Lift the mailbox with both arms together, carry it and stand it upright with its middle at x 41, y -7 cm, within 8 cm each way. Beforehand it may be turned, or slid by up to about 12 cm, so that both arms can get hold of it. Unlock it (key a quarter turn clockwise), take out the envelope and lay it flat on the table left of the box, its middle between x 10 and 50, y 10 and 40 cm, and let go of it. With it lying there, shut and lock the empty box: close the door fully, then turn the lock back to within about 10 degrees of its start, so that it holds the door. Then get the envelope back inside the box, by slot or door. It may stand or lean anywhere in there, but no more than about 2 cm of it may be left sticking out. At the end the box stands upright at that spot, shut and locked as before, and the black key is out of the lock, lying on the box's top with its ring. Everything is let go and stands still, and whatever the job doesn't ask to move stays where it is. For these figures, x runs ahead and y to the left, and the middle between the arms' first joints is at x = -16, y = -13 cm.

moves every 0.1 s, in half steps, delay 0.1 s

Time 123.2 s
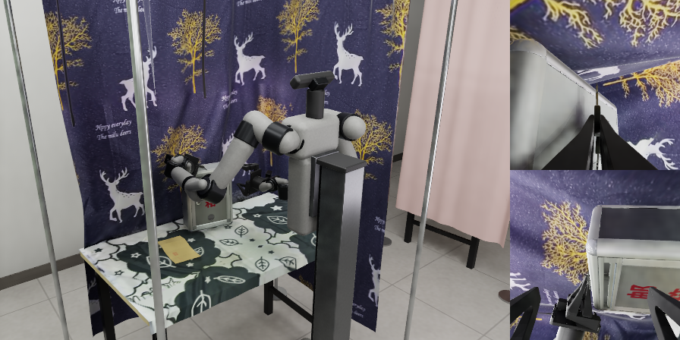C520 R486676712424489564491599507089e604663681 L441669718523525594534408517005e468648602

L503496497497514537505
L501500496496512539500
L502498494499512538504
L503494497500514537505
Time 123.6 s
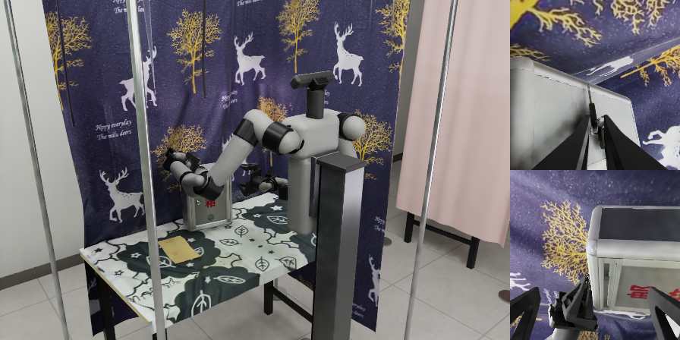C520 R486676712424489564491599507089e604663681 L441669717523533592558420514013e466644600

L498494490501512530506
L496492486501508524500
L498494477500504516500
L500496469499504507500
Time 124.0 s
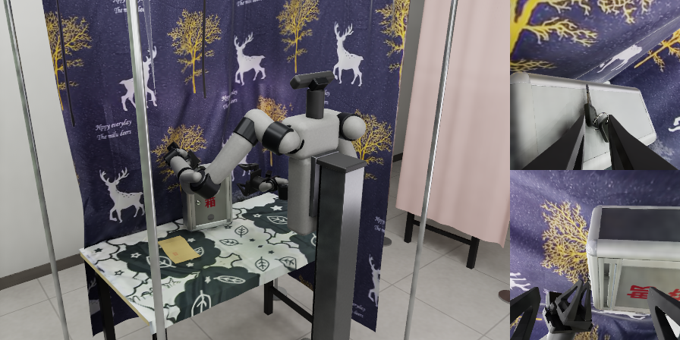C520 R486676712424489564491599507089e604663681 L440667715523537590573433509019e464641596

L495498456501498496500
L488498446503492490500
L489500436505488481512
L487504429505484475512
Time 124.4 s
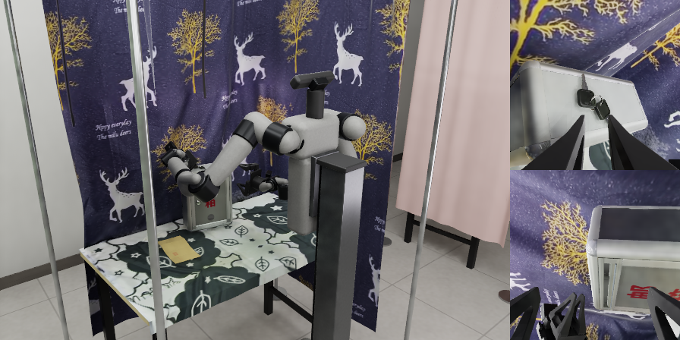C520 R486676712424489564491599507089e604663681 L438664707522534592571430509022e465641588

L493510452503488484506
L497516453500488484509
L498514441504484477509
L491514448501486483505
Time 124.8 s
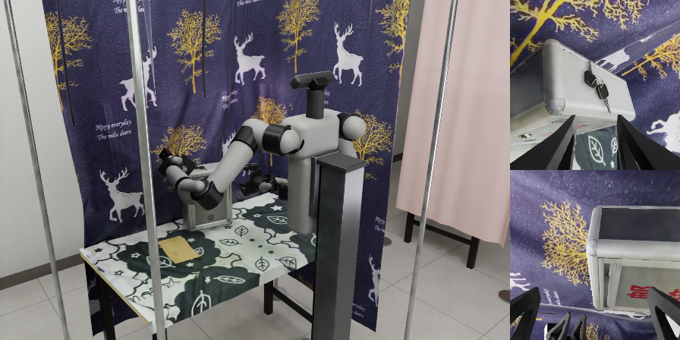C520 R486676712424489564491599507089e604663681 L436663696517527595560421512036e468643578

L500538450497488485509
L504540446500486482509
L500542445499484483505
L507556448496486483509
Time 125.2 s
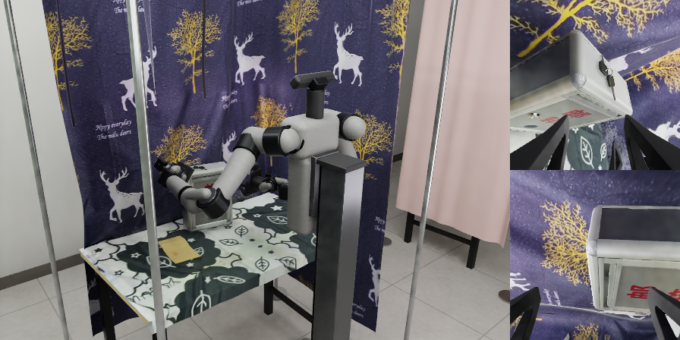C520 R486676712424489564491599507089e604663681 L435668685510524596548414516046e474647569

L510554448497486485509
L507558445496484486505
L507542464496490489500
L508540465498490487509
